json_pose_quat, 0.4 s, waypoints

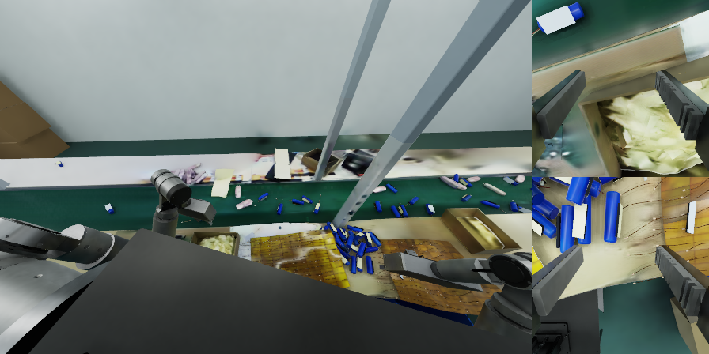R 374 -372 125, 22 0 -98, -1 -100 0, 53. L 371 352 124, 12 1 -99, 0 -100 -1, 52. Base. Head 14 46. Camera 142 17 716, 67 18 -72, 26 -97 0
{"right": {"position": [0.374, -0.372, 0.125], "rotation": [0.001, -0.994, 0.005, -0.110], "gripper": 0.053}, "left": {"position": [0.371, 0.352, 0.124], "rotation": [0.003, -0.998, 0.002, -0.060], "gripper": 0.052}, "base": [0.000, 0.000, 0.000], "head": [0.249, 0.799]}

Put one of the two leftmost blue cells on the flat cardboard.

{"right": {"gripper": 0.052}, "base": [0.016, 0.011, -0.016], "head": [0.250, 0.798]}
